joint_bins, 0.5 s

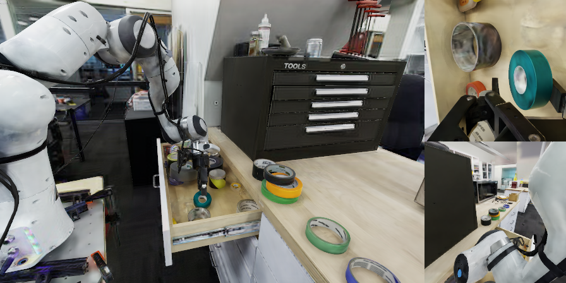R joints 36 53 -12 -101 -24 116 61, 484 90 -111, -24 -68 -69, 19 66 -72, 55. Camera 180 -539 388, 44 82 -36, 88 -47 2

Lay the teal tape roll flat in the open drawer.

128 128 128 128 128 128 129 255
